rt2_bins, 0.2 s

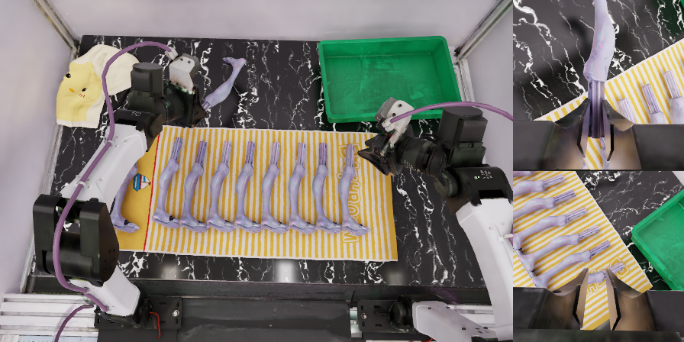R 342 -192 215, 51 68 -53, 82 -57 6, 24. L 472 179 116, 59 -50 -63, -47 -85 24, 17. Camera 63 40 911, 31 0 -95, 1 -100 1

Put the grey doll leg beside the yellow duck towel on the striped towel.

0 134 145 131 128 134 148 147 119 116 135 123 136 101 255
